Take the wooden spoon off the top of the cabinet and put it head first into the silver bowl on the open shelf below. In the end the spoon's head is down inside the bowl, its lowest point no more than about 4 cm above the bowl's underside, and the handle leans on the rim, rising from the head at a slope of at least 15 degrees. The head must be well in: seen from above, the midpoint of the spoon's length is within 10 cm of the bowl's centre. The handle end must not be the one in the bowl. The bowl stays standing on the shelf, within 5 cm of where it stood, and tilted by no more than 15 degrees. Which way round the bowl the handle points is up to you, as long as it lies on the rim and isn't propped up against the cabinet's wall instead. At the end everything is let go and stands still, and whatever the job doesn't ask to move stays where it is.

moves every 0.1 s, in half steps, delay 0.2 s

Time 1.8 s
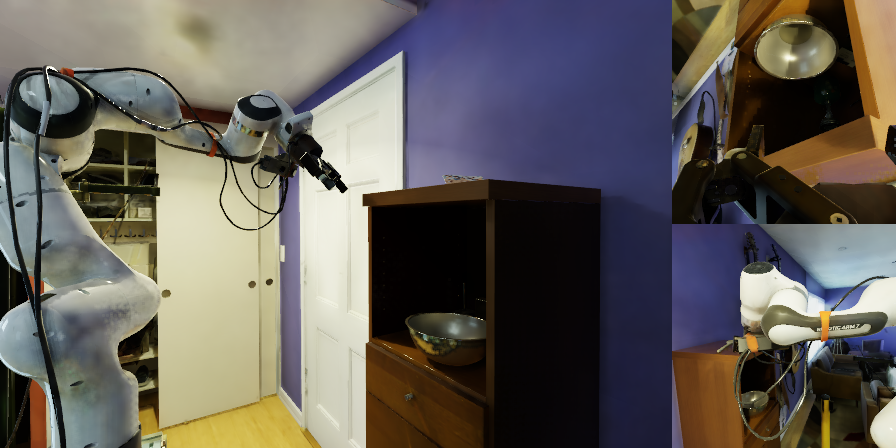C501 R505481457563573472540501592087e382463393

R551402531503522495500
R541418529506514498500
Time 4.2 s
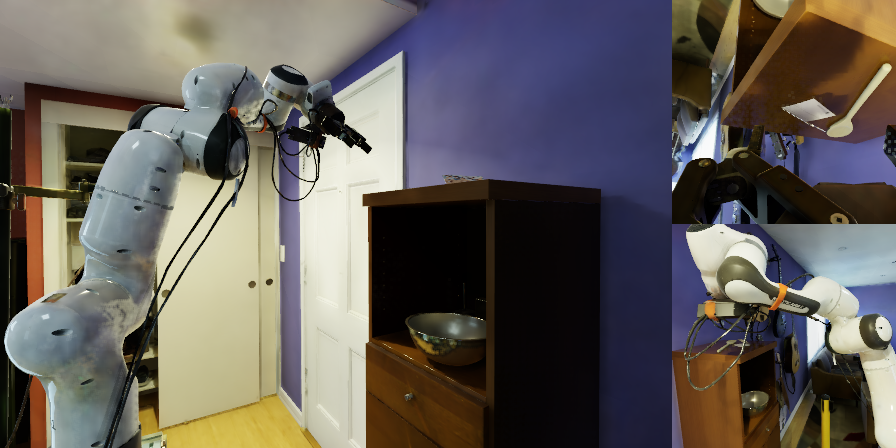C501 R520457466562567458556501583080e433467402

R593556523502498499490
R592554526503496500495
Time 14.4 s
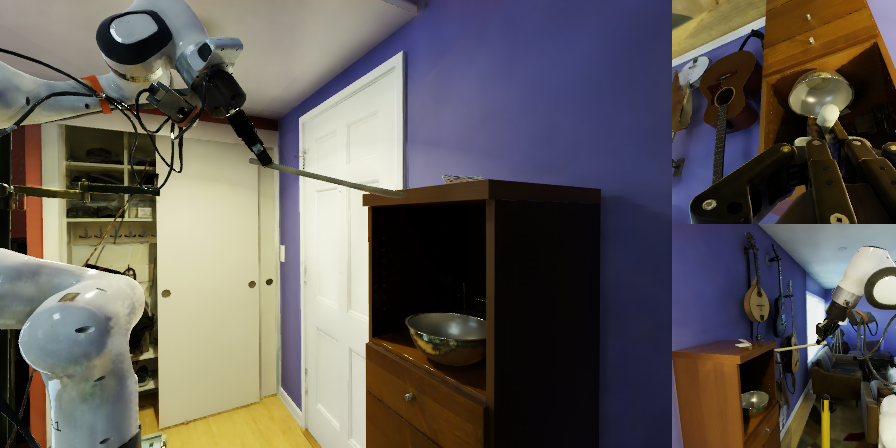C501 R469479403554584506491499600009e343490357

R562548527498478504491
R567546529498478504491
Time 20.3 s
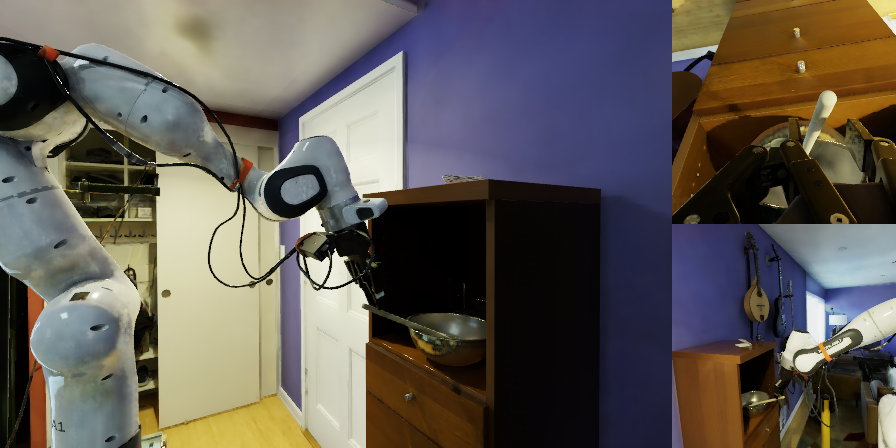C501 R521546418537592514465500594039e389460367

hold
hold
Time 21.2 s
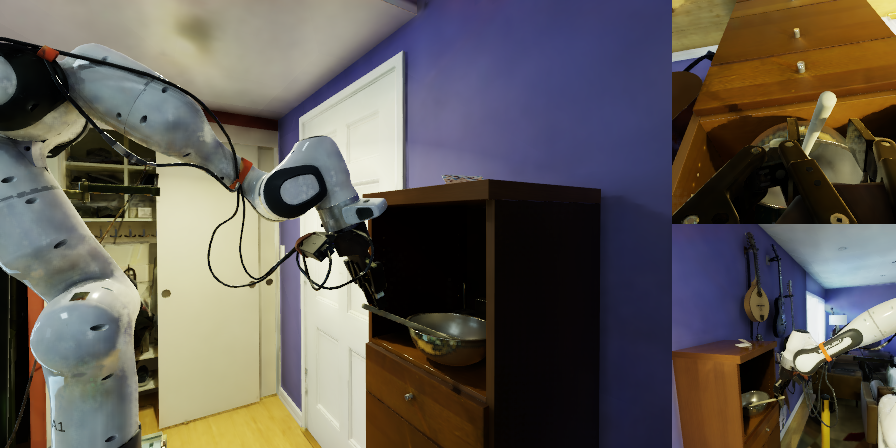C501 R520546418537592514465500594042e389460367

R462412484499500498535
R451390480500500497526
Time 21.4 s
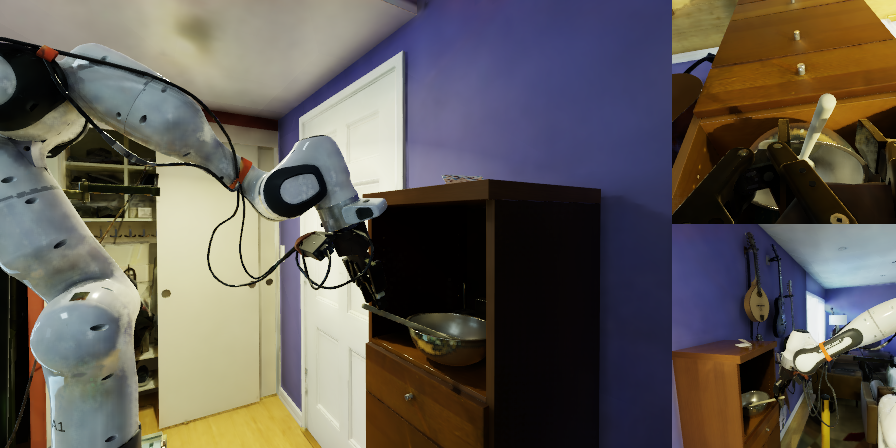C501 R520545418536592514465500594061e388460366

R444380478500500497516
R455410482500500497508
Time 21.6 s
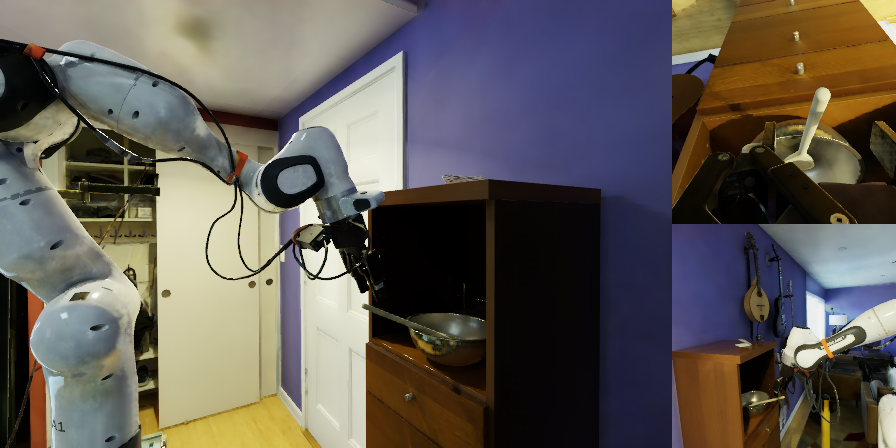C501 R517538417536592514465500594079e384461365

R472444487
R487476493
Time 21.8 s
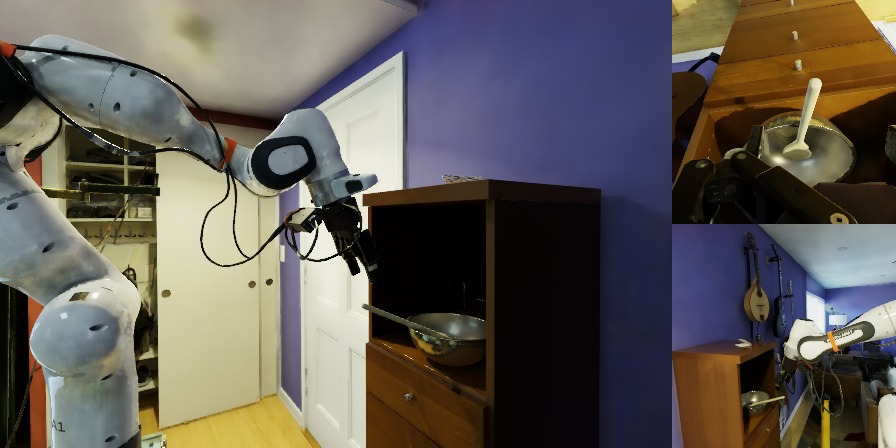C501 R513530415536592514465500594087e379463362

R496494495
hold
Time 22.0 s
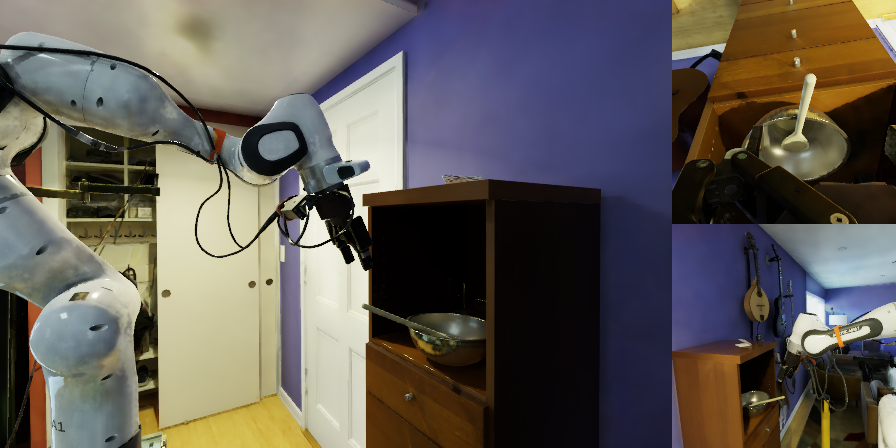C501 R512527415537592514465500594087e376465361

hold
hold
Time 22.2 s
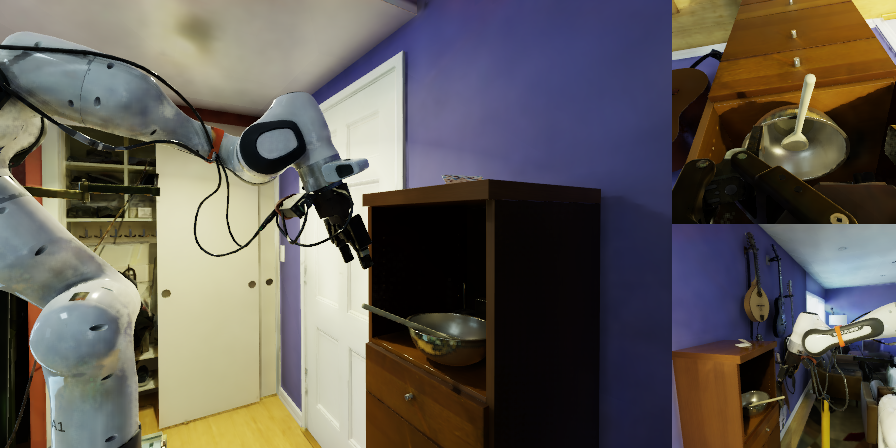C501 R511527415537592514465500594087e376465361

hold
hold
hold
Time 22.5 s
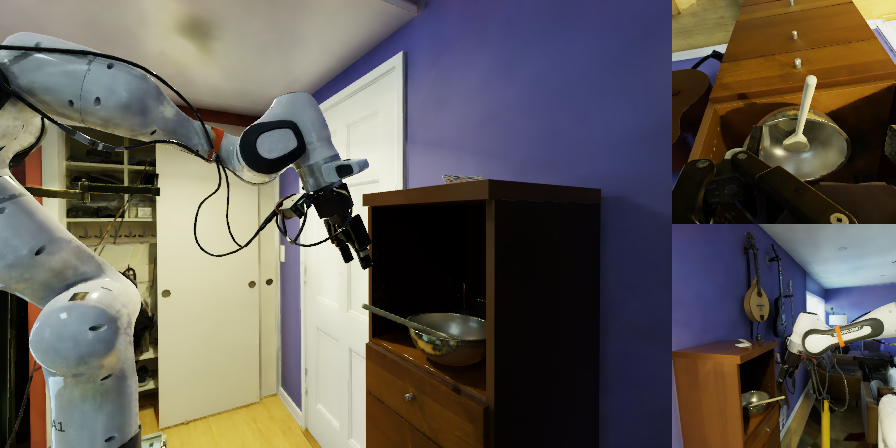C501 R511527414537592514465500594087e376465361

hold
hold
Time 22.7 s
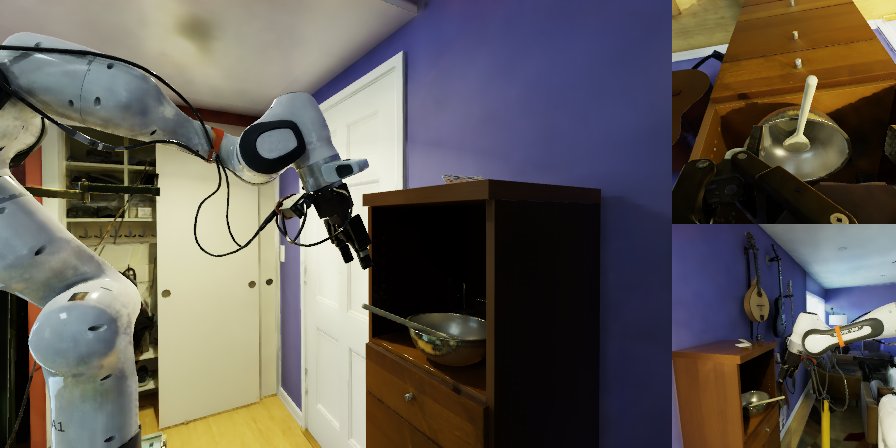C501 R511527414537592514465500594087e376465362

hold
hold
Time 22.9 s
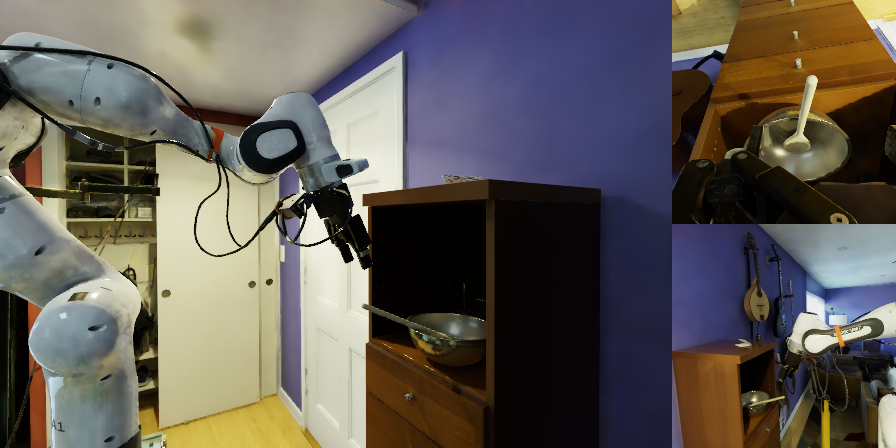C501 R511527414537592514465500594086e376465362

hold
hold
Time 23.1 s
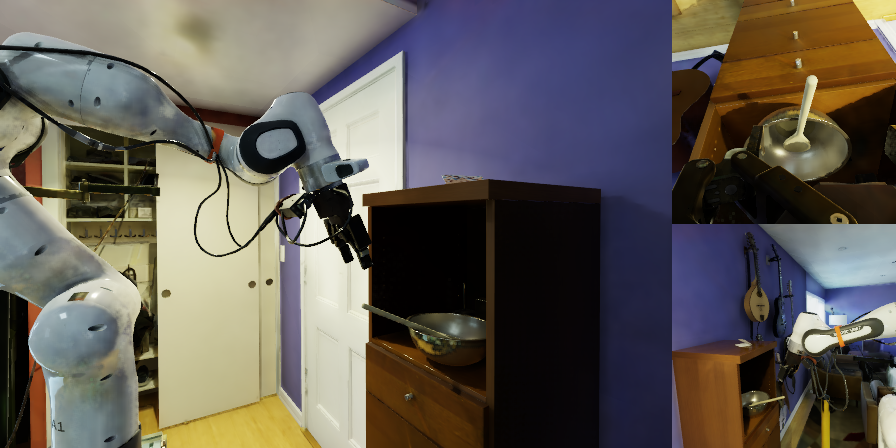C501 R511527414537592514465500594086e376465362

hold
hold
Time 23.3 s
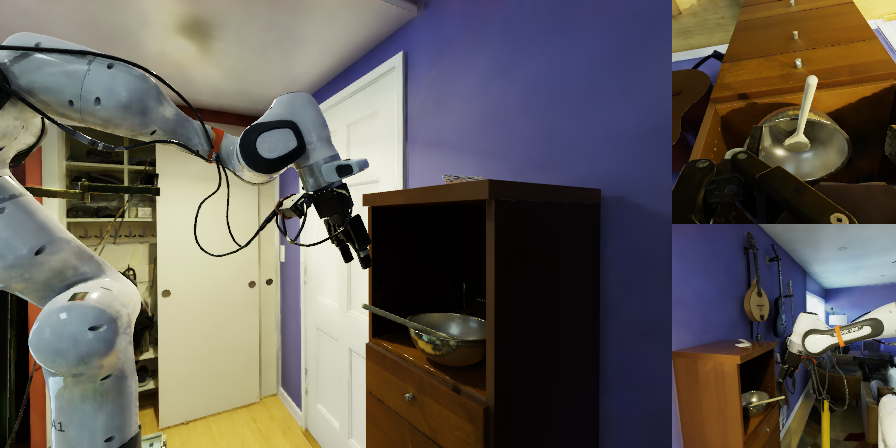C501 R512527414537592514465500594086e376465362

hold
hold
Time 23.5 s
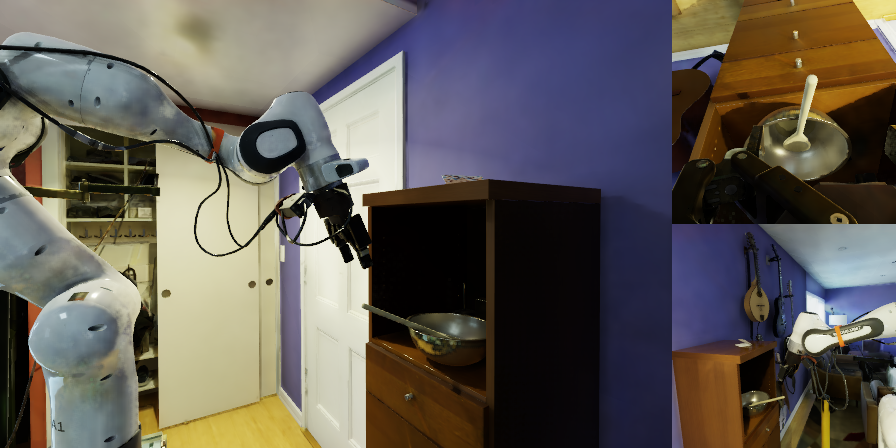C501 R512527414537592514465500594086e376465362

hold
hold
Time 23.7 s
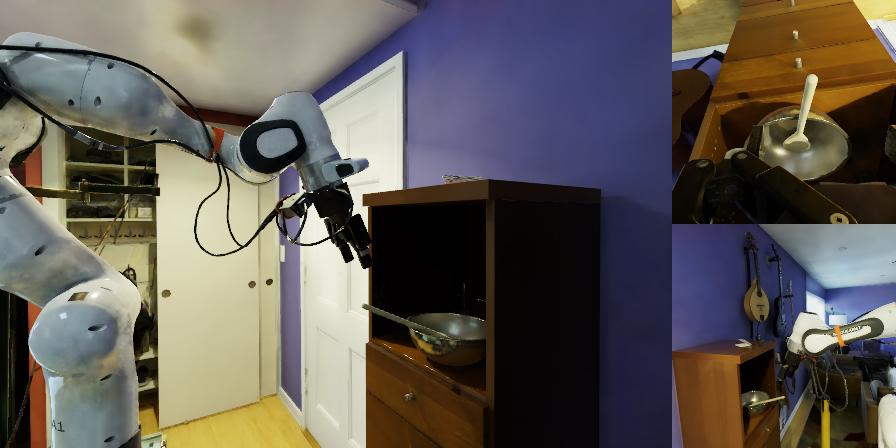C501 R512527414537592514465500594086e376465362

done
